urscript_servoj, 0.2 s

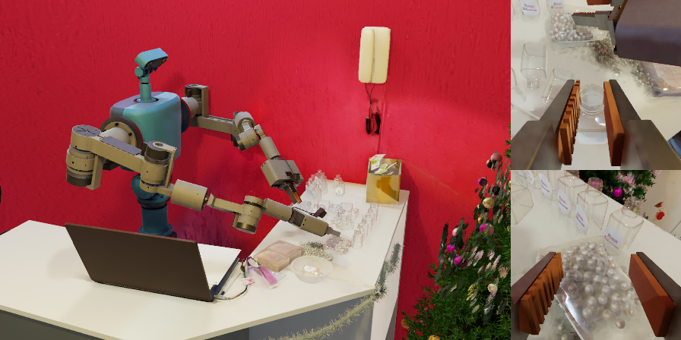R joints -15 88 -15 141 24 -74, 733 -150 53, 72 52 -46, 65 -74 17, 40. L joints 1 103 -48 -62 42 -52, 588 -65 107, 61 -51 -61, -46 -85 24, 13. Camera 1028 -1679 821, -32 88 -34, 94 34 0
servoj([-0.2675, 1.5443, -0.2647, 2.4681, 0.4152, -1.2982]) # right
rq_move(106) # right
servoj([0.0236, 1.7927, -0.8463, -1.0908, 0.7297, -0.9072]) # left
rq_move(206) # left

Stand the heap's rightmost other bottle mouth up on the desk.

rq_move(111) # right
servoj([0.0940, 1.7723, -0.9579, -0.9109, 0.6477, -0.8085]) # left
rq_move(216) # left
